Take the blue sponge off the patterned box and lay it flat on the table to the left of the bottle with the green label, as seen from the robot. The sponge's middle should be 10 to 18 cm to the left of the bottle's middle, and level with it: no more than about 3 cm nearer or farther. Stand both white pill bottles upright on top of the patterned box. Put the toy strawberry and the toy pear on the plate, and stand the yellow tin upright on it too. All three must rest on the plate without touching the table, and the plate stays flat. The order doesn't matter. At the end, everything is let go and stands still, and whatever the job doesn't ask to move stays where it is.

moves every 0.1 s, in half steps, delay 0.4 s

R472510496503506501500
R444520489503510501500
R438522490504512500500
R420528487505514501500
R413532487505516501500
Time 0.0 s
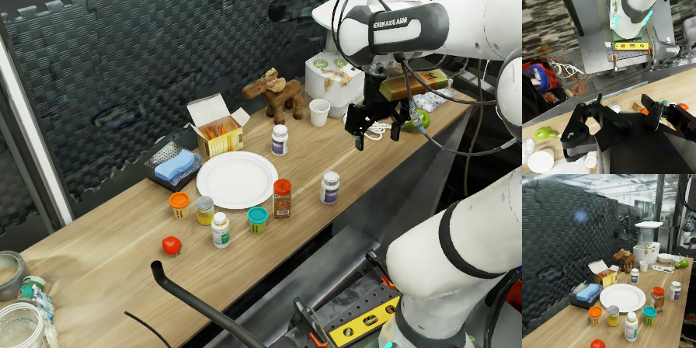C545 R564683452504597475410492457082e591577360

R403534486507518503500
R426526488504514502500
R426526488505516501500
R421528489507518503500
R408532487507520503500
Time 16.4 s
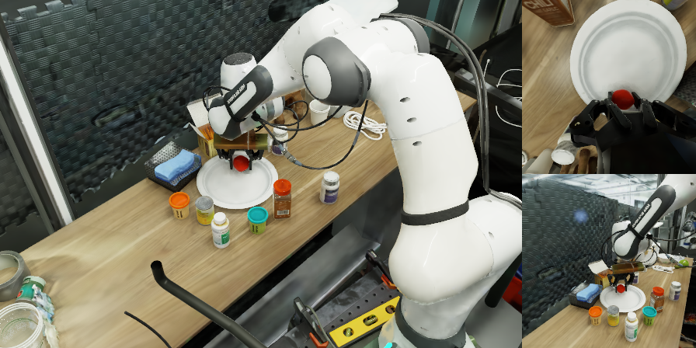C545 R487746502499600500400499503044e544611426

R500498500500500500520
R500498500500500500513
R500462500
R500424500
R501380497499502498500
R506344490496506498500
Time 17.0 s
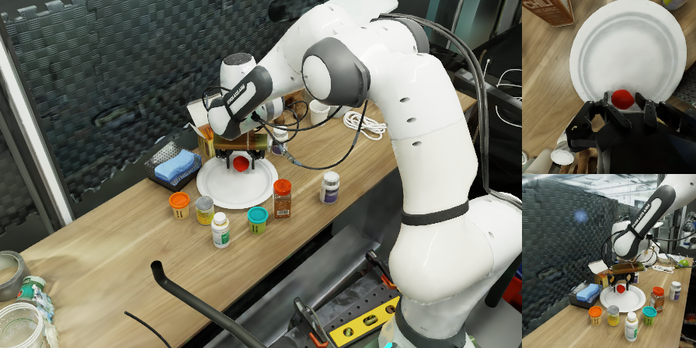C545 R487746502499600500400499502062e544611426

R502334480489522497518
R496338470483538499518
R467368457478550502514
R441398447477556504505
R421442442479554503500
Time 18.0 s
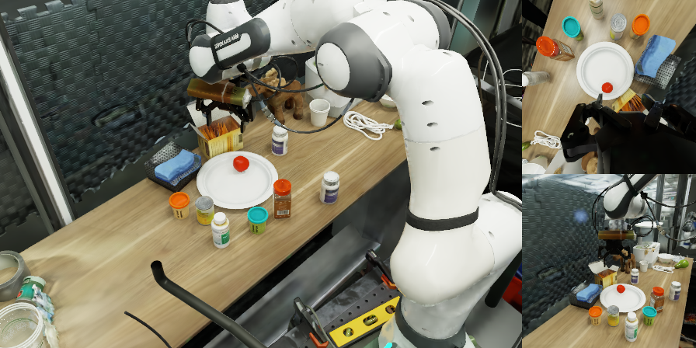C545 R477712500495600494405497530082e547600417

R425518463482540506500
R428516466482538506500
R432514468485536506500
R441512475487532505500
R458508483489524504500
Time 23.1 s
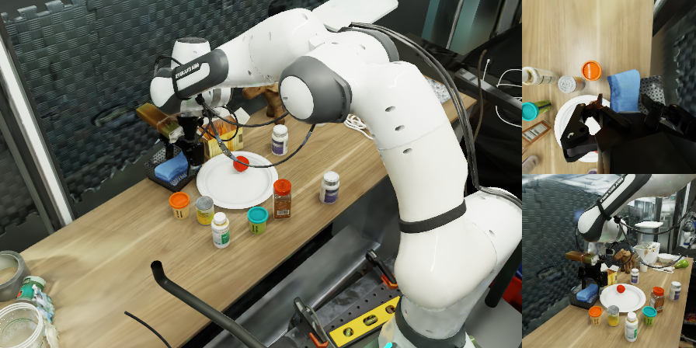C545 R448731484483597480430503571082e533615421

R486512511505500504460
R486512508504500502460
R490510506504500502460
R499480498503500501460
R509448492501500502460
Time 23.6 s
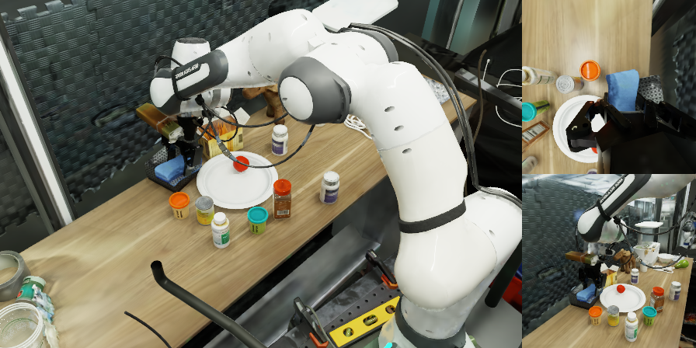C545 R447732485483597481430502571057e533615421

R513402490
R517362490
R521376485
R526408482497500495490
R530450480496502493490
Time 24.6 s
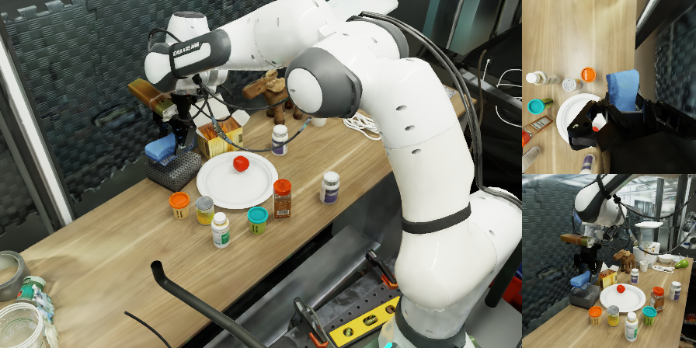C545 R443715487478596484429496570054e536609418

R511486491
R506490494
hold
hold
R499506503
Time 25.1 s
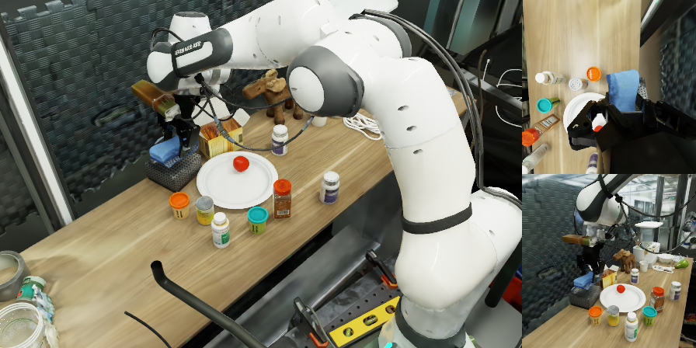C545 R447715485481597482430500572054e536608417

R499506505
R497504507
R497504507
R496504505
R496504505
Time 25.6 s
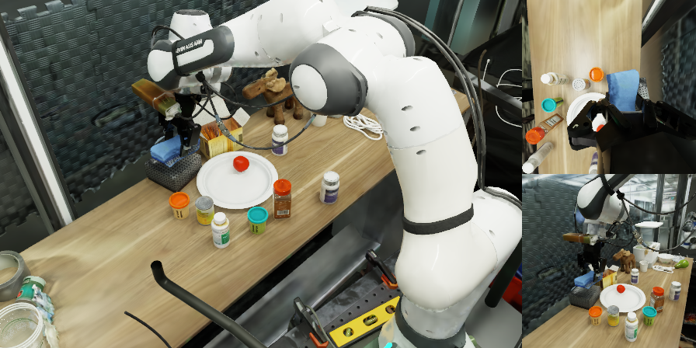C545 R447714484482597482430500572054e537606416

R496504505
R496504505
R496504505
R496504505
R496504505
R494502506
R494500506
R494500506
R496500505
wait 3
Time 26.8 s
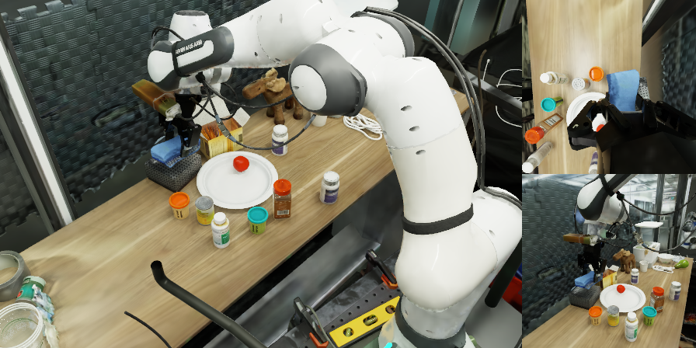C545 R448714484482597482430500572054e537607417

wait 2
R502506468
R504514440
R505514434500502500490
R512514414
R520508400500506500490
R525506390498508501490
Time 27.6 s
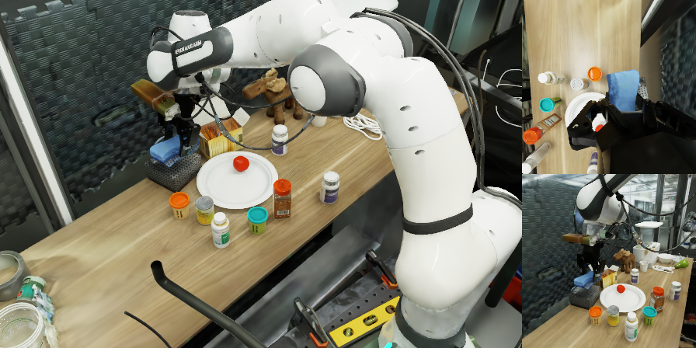C545 R447715484482597482430500572054e536607416

R527498409498508501490
R528496406498508501490
R528498402497508502490
R528502390497510502490
R526500410497508502490
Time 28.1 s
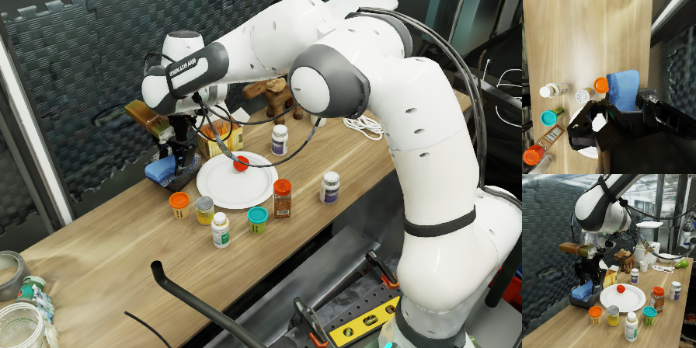C545 R445721472482597484430499571054e536604412

R528500406497510502490
R529502404497510502490
R529504392497510502490
R527500412497508502490
R527500409497510502490
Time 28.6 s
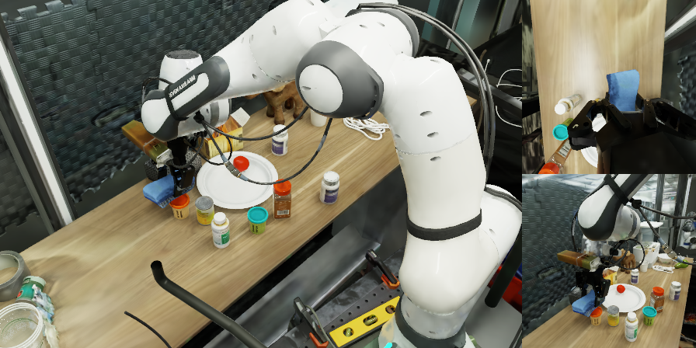C545 R446723460482597484431499572054e537599407

R528500406497510502490
R529504397497510502490
R527500416497508502490
R529504415497510502490
R528508414498510501490
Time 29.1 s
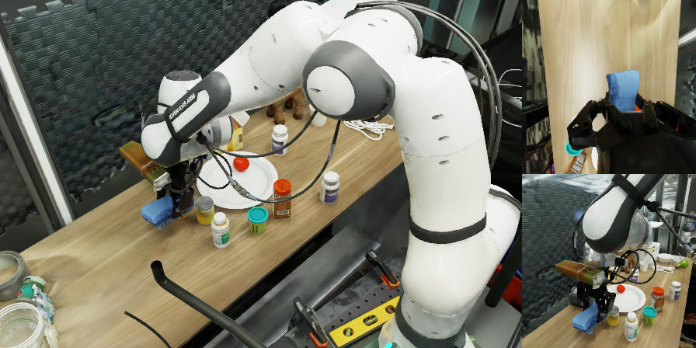C545 R446727445482597484432499574054e538595402

R529516404498510501490
R528510423498510501490
R528522430498510501490
R529528443498510501490
R528536449498508501490
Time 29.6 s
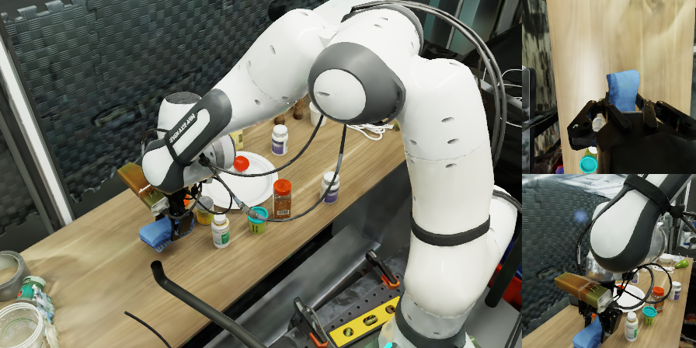C545 R447731431481597484434499575054e538593397

R523538453497508499490
R518530464497508499490
R516530476496508500490
R514528485497508502490
R513528490498506501490
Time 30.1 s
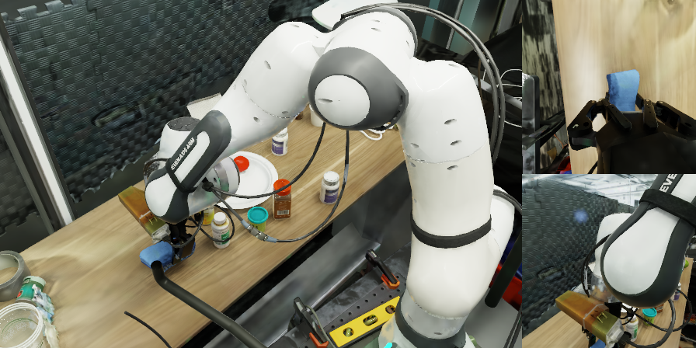C545 R449736420481597485435499576054e536593395

R514526492
R514524492
R511522491
R511520491
R509518492
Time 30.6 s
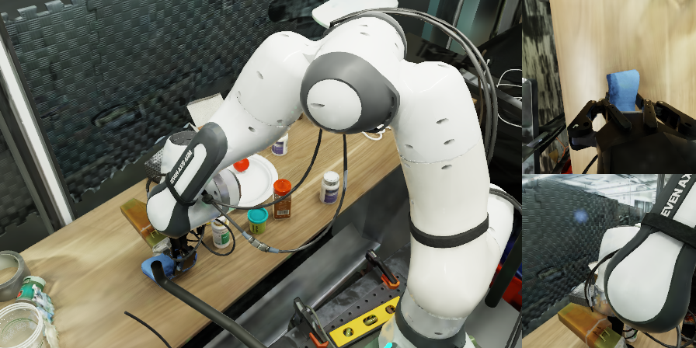C545 R449742417481597485436499577054e534595396

R508512493
R508506493
R506502494
R506500494
R506500494
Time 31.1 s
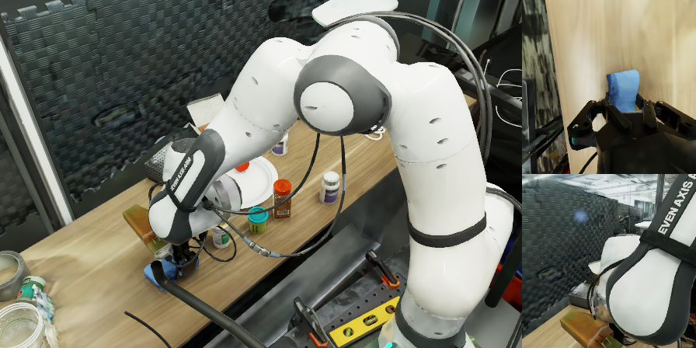C545 R450746417481597486437499577054e532597397

R506500494
R507500496
R508500498
R508500498
R508500498
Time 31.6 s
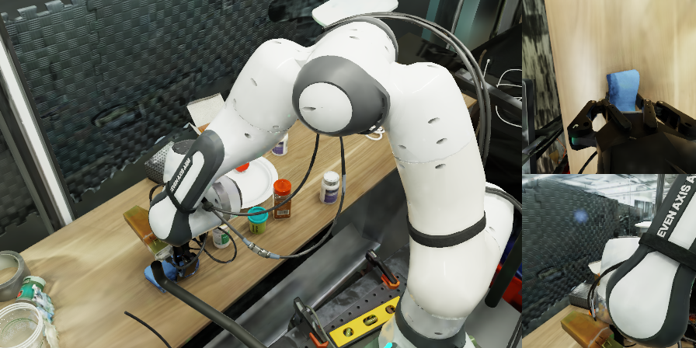C545 R450746416481597485437499578054e532598397

R506498499
R504498500
R503496501
R501496502
R501496502
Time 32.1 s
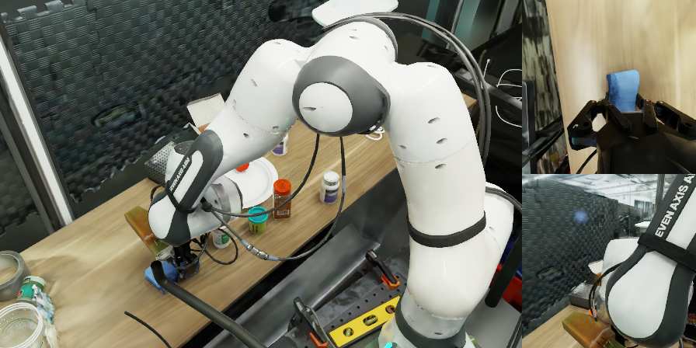C545 R451747416480597485437499578054e532598397

R500496500
R500496500
R500496500
R500496500
R500496500
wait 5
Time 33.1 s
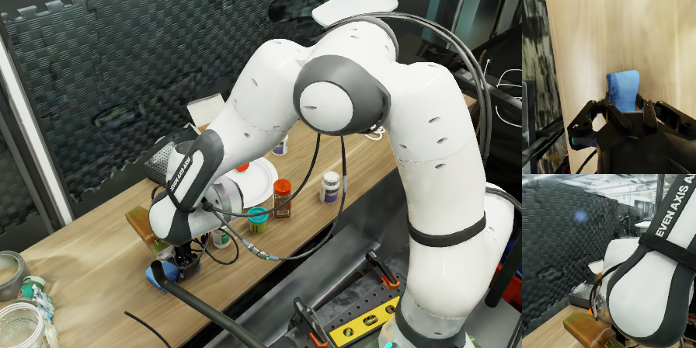C545 R451746416480597485438499578054e532598397

hold
R502500499499500498529
R502498499500500500529
R502498499500500500529
R502498499500500500520
R502462499500500500512
R500428500
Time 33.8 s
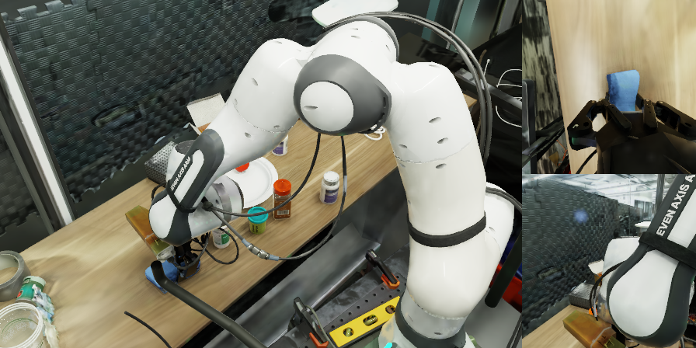C545 R451746416480597485438499578058e532597397

R513388506501488497500
R529360513501478495500
R554374528505470492500
R575402539507466491500
R589432547508464493500
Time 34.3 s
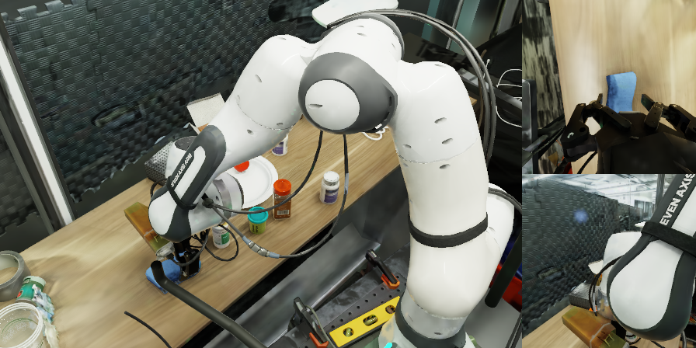C545 R450742416479597485437499577082e535595395

R571466537506472494500
R571484541506472494500
R575494544506470494500
R583498553505466492500
R566498544506472494500
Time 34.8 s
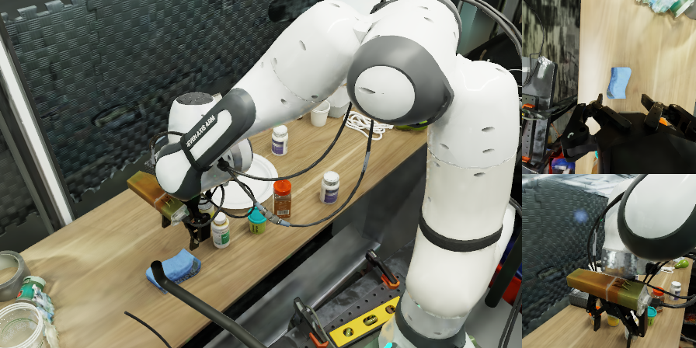C545 R458721421484597483424499565082e548585389

R570496547506472494500
R573496548506468494500
R582496551506464494500
R566496544507472496500
R570494547507472496500
